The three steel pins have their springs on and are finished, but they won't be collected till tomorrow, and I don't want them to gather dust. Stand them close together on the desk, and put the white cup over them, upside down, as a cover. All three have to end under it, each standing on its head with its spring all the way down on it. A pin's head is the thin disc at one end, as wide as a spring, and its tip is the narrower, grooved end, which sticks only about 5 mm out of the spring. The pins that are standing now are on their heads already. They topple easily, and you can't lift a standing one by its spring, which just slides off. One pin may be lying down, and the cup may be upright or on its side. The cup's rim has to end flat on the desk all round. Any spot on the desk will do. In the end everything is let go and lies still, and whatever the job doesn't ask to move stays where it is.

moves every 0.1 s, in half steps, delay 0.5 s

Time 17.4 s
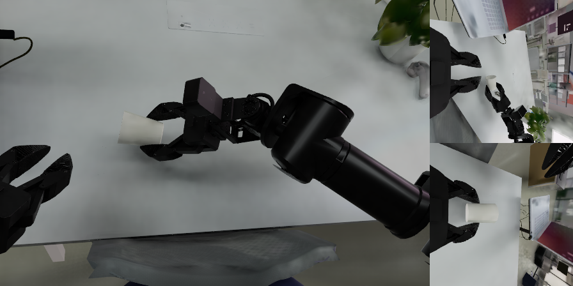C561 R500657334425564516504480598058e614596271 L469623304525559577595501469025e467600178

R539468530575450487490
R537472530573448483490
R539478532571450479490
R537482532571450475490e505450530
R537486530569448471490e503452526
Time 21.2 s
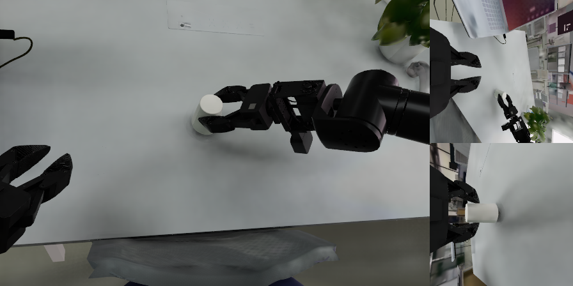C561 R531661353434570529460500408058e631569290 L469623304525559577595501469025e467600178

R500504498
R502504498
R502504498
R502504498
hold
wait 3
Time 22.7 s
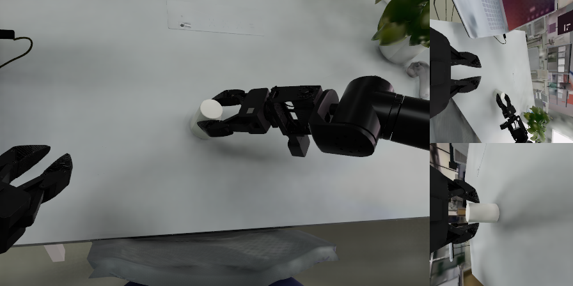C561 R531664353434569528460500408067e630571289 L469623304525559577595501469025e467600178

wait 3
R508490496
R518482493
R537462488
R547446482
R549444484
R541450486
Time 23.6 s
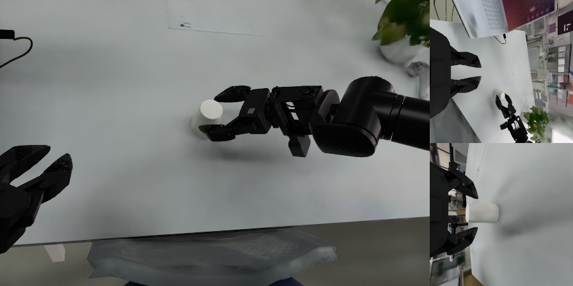C561 R531664352434569528460499408084e631570289 L469623304525559577595501469025e467600178

R529464489
R518474495
R508486498
R502494502
hold
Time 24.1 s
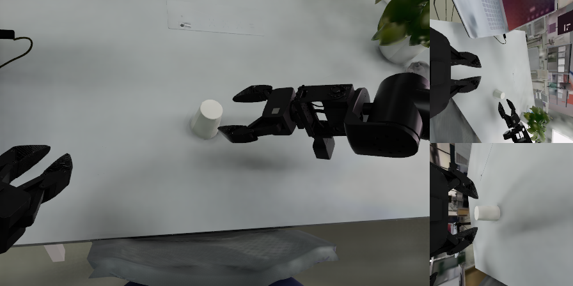C561 R541655348434569528460499408084e643565287 L469623304525559577595501469025e467600178

hold
hold
hold
hold
hold
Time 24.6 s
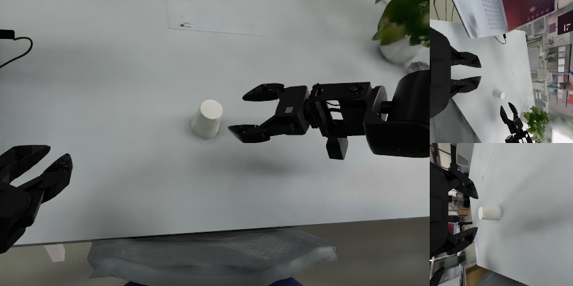C561 R544651347434569528460499408084e648562286 L469623304525559577595501469025e467600178

hold
hold
hold
hold
hold
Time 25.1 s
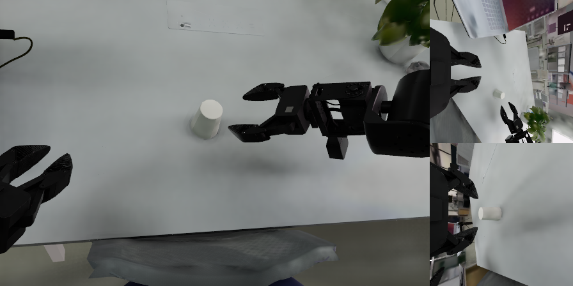C561 R544650347434569528460499408084e648561286 L469623304525559577595501469025e467600178

hold
hold
hold
hold
hold
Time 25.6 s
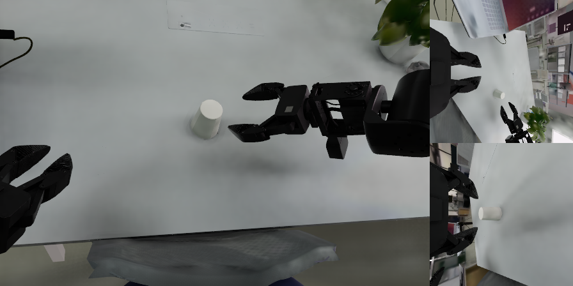C561 R544650347434569528460500408084e648561286 L469623304525559577595501469025e467600178

done
